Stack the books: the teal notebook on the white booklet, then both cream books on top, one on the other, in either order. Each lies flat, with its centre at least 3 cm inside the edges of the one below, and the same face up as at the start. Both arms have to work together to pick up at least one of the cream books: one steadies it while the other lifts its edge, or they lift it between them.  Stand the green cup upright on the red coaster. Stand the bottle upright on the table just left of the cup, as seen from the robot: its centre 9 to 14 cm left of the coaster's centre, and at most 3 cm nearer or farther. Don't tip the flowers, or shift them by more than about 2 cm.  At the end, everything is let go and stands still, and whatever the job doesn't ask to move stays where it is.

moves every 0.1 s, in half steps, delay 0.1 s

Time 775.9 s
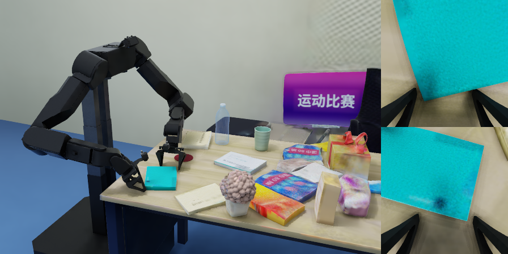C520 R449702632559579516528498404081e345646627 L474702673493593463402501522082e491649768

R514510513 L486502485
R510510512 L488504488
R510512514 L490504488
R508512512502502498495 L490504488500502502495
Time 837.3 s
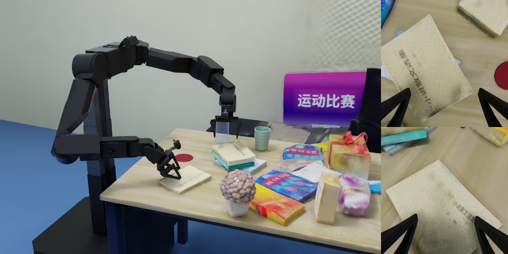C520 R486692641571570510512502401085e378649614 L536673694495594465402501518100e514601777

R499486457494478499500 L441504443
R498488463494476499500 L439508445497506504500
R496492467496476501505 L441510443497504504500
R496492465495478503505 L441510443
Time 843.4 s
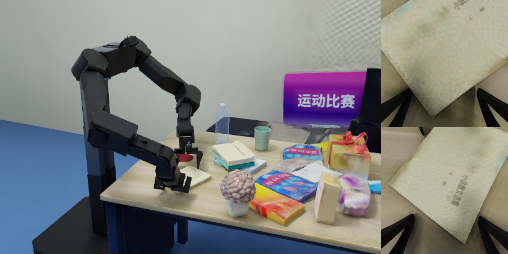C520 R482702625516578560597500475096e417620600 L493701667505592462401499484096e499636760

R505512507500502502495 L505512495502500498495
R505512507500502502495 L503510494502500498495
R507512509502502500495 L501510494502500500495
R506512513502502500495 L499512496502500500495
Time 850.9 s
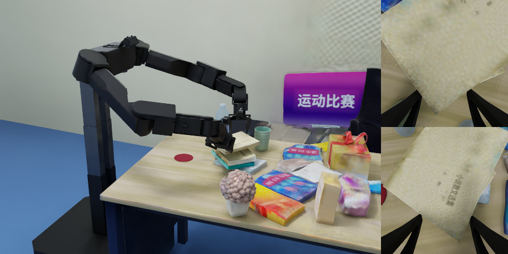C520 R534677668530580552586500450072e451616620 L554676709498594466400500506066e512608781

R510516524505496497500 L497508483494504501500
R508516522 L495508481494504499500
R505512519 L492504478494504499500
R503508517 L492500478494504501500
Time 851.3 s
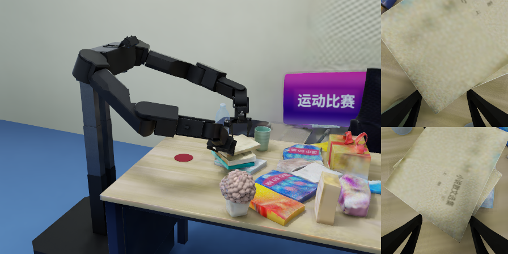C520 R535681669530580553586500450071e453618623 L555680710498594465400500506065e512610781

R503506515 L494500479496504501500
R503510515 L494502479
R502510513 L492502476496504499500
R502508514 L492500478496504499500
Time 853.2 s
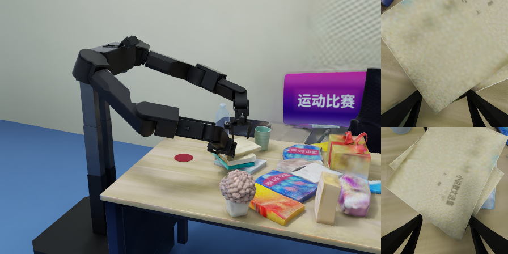C520 R536682669532578554587500450071e454618624 L556683710498593463400500506065e512611780

R498506510 L492494488498504502505
R498504500500496500511 L498494500498504500513
R497500491 L503492515498502500508
R501492484500500500511 L508484524500500500520
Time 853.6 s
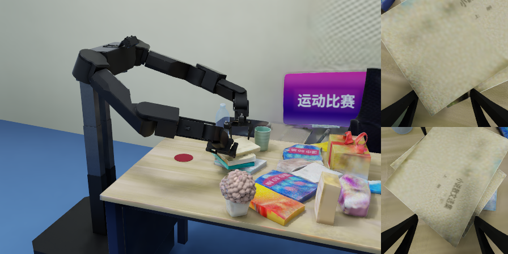C520 R535683670531578555587500451085e454618624 L555683708497592462400500508078e512611779

R498486475500502502511 L515476533500498498514
R499470469498502500510 L521456532498496498514
R503456470498502498505 L528440539498492498507
R500454467 L544420540493484495500
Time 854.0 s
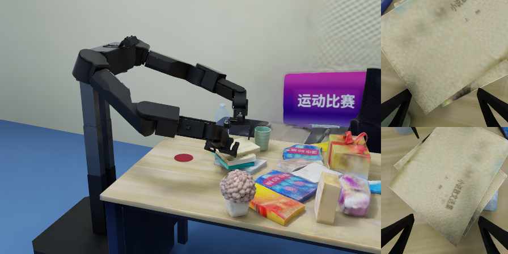C520 R535680669529579554587501451098e454617623 L553679709494592462401497510099e512610782

R500458476 L551408535487476496500
R501470482 L558412543483470495500
R501480484 L565420548481466495500
R501486484 L545446544487476496500
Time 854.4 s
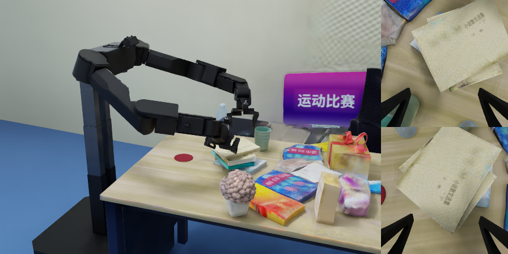C520 R535676668529579554587501452099e453615622 L560666711502588452400498493100e511607789

R501488484 L549456555487474494500e488502557
R499488482 L556458561483468493500
R501488482 L560474584481462495500
R501490484 L557496603485460495500
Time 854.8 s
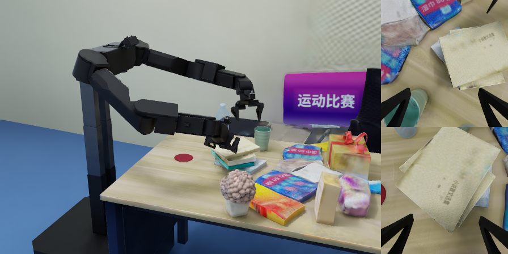C520 R535675666530579554587500451099e453615621 L569660716514581443403499475100e510608797

R501494494 L538500584490472496500
L527508576493476495500
L531506568491476492500
L527514580493476495500
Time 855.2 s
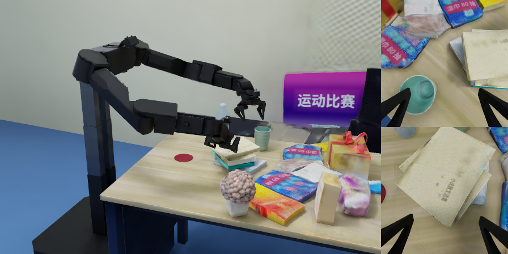C520 R535674666530579554587500451099e452615620 L574663725526576440409499459100e506612806

L522508573497482495500
L518500562497484495500
L518496550497484493500
L517502554497486493500
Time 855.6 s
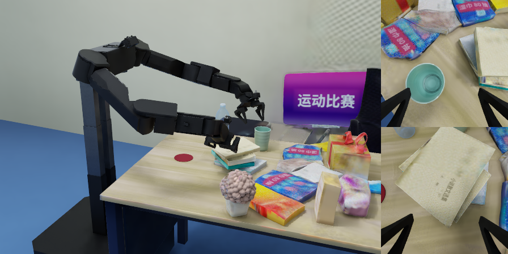C520 R535674666531579554587500451099e452615620 L576666732533573441413499450100e504614810

L514504557499488496500
L517500556500488498500
L518492550499488496500e485506528
L516492546499488496500e485506528
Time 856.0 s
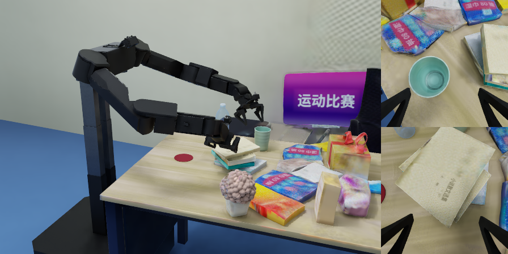C520 R535674666531579554587500451099e452615620 L577669736537572441416499446100e502617813

L512496545498488498500
L512496547499490496500
L516490546499492496500
L514490545503492496500
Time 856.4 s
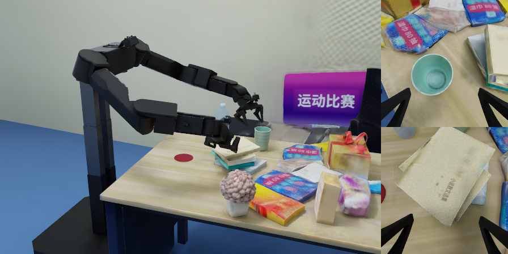C520 R535674666531579554587500451099e452615620 L576671737539571441417498444100e501619814

L515486541503492496500
L513486539502494498500
L514486537
L516486537501494496500
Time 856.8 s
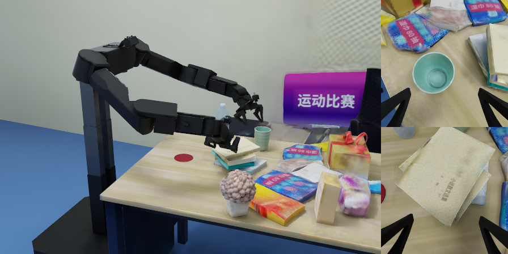C520 R535674666531579554587500451099e452615620 L577671738540571441418499443100e500618815

L513486531
L507492517
L502494500
L501496496
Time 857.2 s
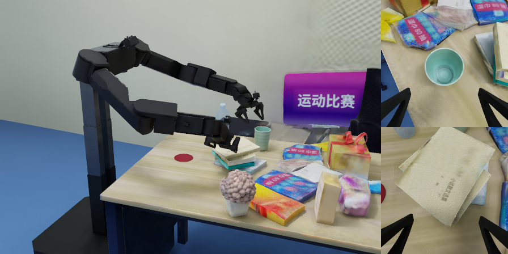C520 R535674666531579554587500451099e452615620 L578670743542571443420500441100e499618817

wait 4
L503504494
L506508491
L513518484
L519528473
L520538457
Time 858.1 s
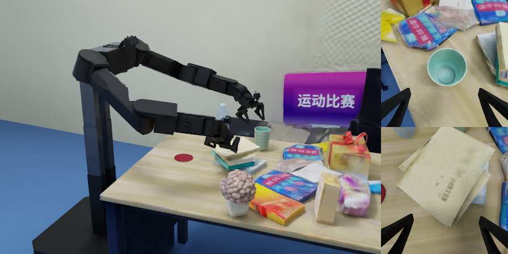C520 R535674666531579554587500451099e452615620 L580670743543570443420500440100e500618815

L520542455
L519550461
L520552467
L517546471
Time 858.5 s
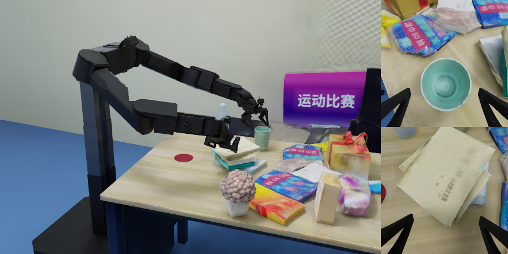C520 R535674666531579554587500451099e452615620 L585676735543569441419500441100e504620805

L515542472
L512530480
L507522485
L502514490504502503495
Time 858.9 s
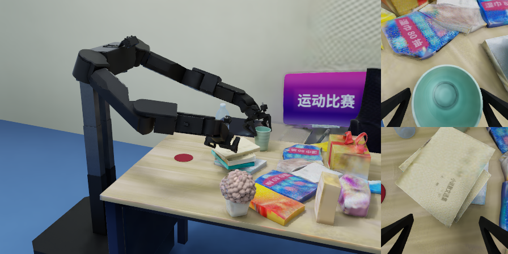C520 R535674666531579554587500451099e452615620 L588682732543569442420499440100e506620797

L497510491504502501495
L498508489502500500490
L494508487502502500490
L492508486502504500490
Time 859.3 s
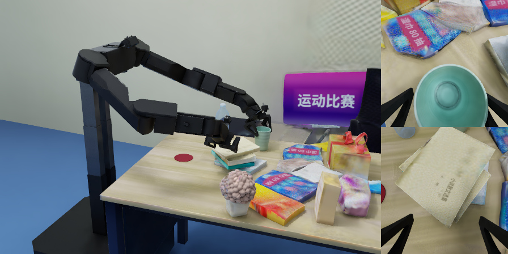C520 R535674666531579554587500451099e452615620 L588682732543570443420499440086e506620796

L492508486502504500490
L494506487502502500490
L497504491500502500490
L497502495500502500495
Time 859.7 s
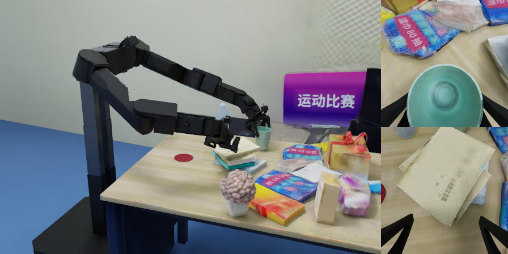C520 R535674666531579554587500451099e452615620 L588683731543570442420500440078e507620795

L498502498502500500495
L500490498500500500495
L500482500500500502505
L500458502
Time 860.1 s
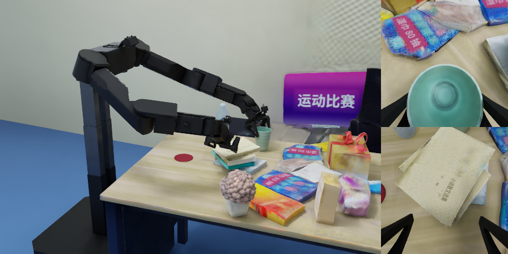C520 R535674666531579554587500451099e452615620 L587683730541571443419500441078e507620795

L505436505
L510430510497500495500
L520436524497496493500
L518460527497494495500
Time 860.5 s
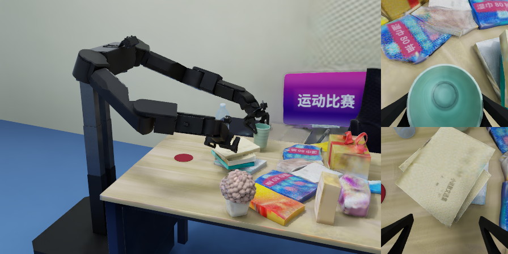C520 R535674666531579554587500451099e452615620 L586675727540572443418500443078e507618797

L512478522496496497500
L510484522
L512486524
L512486524496494499500
L512486524496494499500
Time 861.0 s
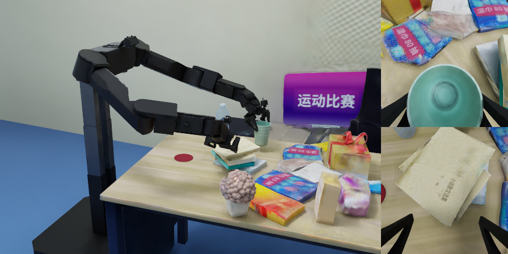C520 R535674666531579554587500451099e452615620 L586674728540571442418500442078e507617798

L508490522
L504496513
hold
hold
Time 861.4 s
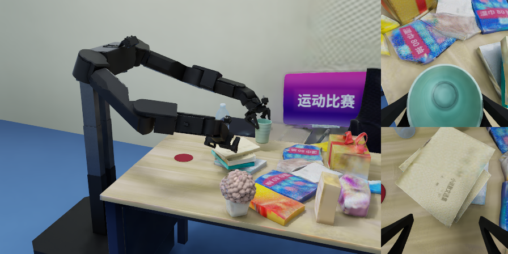C520 R535674666531579554587500451099e452615620 L587672730542570442419500441078e506617800

hold
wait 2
L494492497500504500500
L489482496500508500500
L473460491502518500500
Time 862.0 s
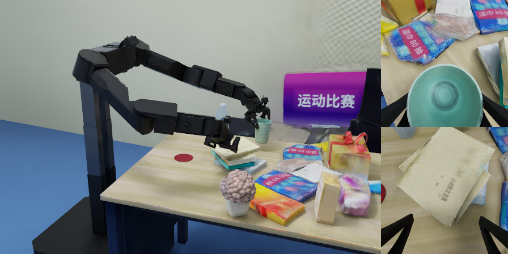C520 R535674666531579554587500451099e452615620 L586672729540571441418499443078e506616801

L465442490502524498500
L453422480501532496500
L438416469501538496500
L435432466501534496500
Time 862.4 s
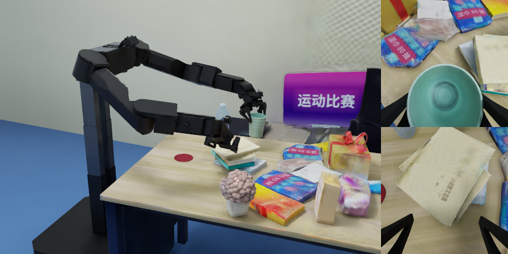C520 R535674666531579554587500451099e452615620 L575660726526572436408499461078e506613806

L438450469500530498500
L443466476502526498500
L445472478502524498500
L437470477502524498500
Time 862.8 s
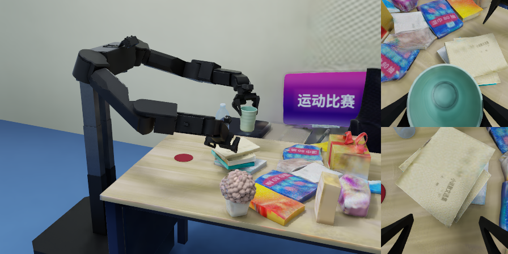C520 R535674666531579554587500451099e452615620 L564652720514571431402499479078e505611808

L439478477504524499500e497504508
L433484474504526499500e497506504
L433486468500524500500
L428494469500524500500
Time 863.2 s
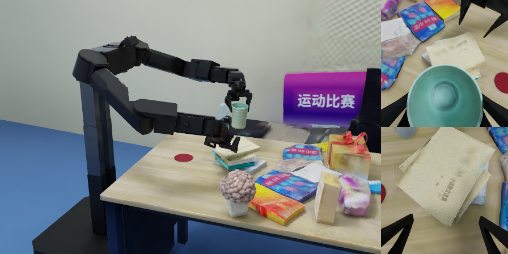C520 R535674666531579554587500451099e452615620 L552647716504573432400500495078e505611810

L426504473502524500500
L423512476502524500500
L425512477502522500500
L422522480504522501500
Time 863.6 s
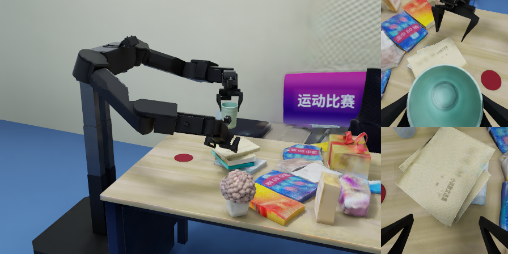C520 R535674666531579554587500451099e452615620 L539646711494573431400501509078e505612810

L420526480504524501500
L424528483504522501500
L424530483504522503500
L420534480504522503500
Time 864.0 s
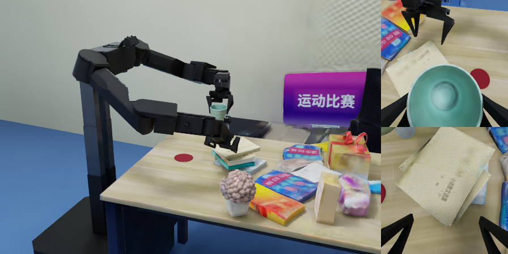C520 R535674666531579554587500451099e452615620 L526648708485573433402501522078e504614810

L422536480502522500500e494532487
L420542480502522500500e493538484
L415540473499522504500
L422530470498522502500
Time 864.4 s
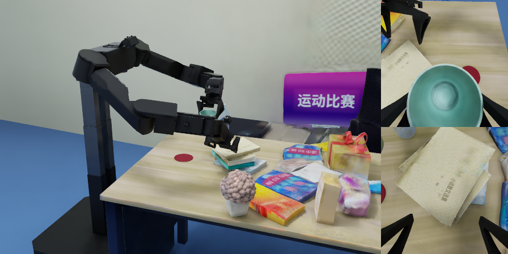C520 R535674666531579554587500451099e452615620 L513656707477574437406500533078e502619810

L425534477496522501500
L422544480495520503500
L426548483497518504500
L426548483497520504500
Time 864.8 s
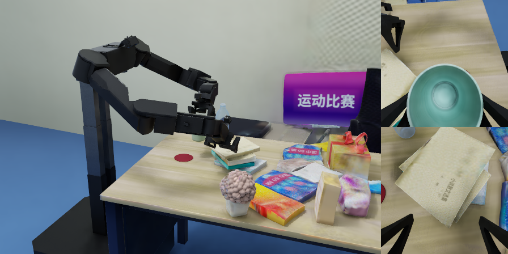C520 R535674666531579554587500451099e452615620 L504661706472573438409501542078e501624809

L425550485497520504500
L431550488499518506500
L439554491499514506500
L455548490497512504500
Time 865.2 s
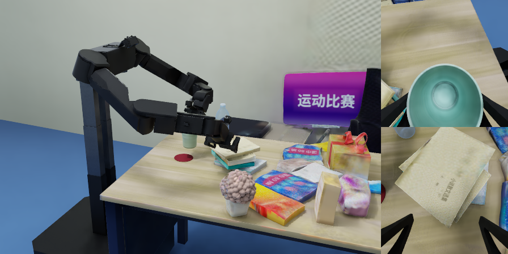C520 R535674666531579554587500451099e452615620 L493671705465572440414502551078e498631808

L459542491497510506500
L474528487499506504500
L482526489
L488528488
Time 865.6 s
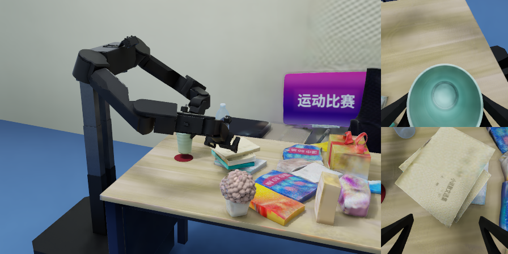C520 R535674666531579554587500451099e452615620 L489676705462571440416501554078e496634807

L486532489
L484528489
L488516488
L490514488
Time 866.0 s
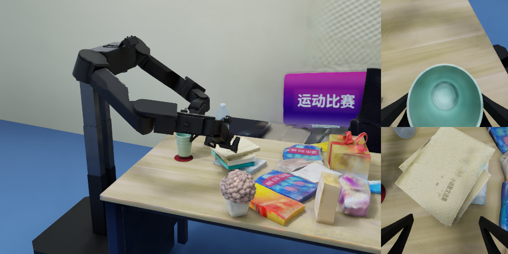C520 R535674666531579554587500451099e452615620 L488680706462571441416500555078e495636807

L490518486e491522484
L490522488e491524484
L490518486
L492512488
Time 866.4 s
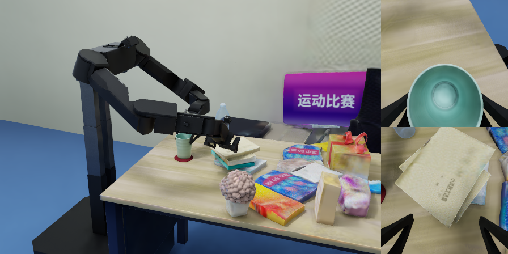C520 R535674666531579554587500451099e452615620 L488682706461571441416500555078e494638806

L492510488
L492510488
L492510488
L492510488
L492510488
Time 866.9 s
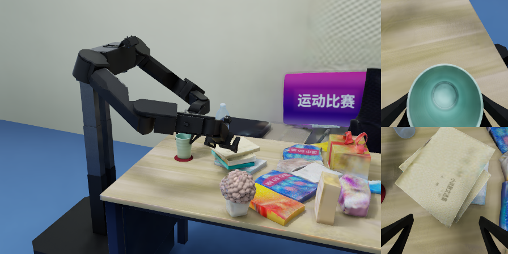C520 R535674666531579554587500451099e452615620 L488682705461571441417501555078e494638806

L492510490
L493510495
L494510499
L496510499
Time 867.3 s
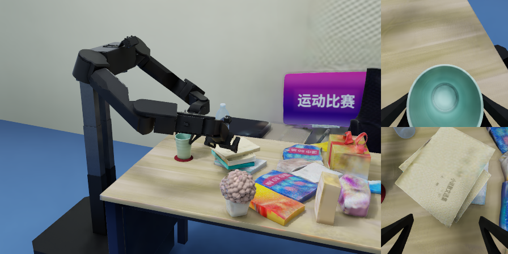C520 R535674666531579554587500451099e452615620 L487682704460570440417501556078e493639805

L496508499
L496508499
L496508499
L498508500
L498508500
L498508500
L498508500
L498508500
L498508500
L498508500
L498508500
L498508500502500500523
L498508500502500500523
L496502499500502500516
L498494500
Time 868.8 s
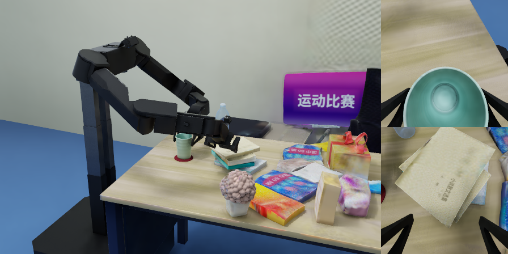C520 R535674666531579554587500451099e452615620 L487684704461570441416500555099e493640805

L500494498
L500494498
hold
L502494502
L503490505
L510482512
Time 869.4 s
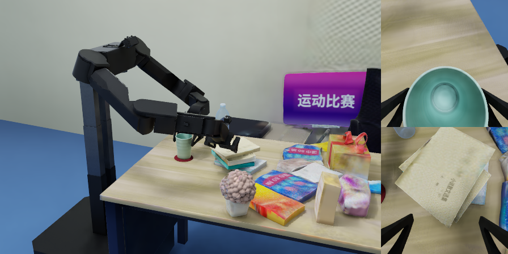C520 R535674666531579554587500451099e452615620 L487683704461570441417500555100e493639805

L515474521
L524466535
L534462549
L540458560503494496500
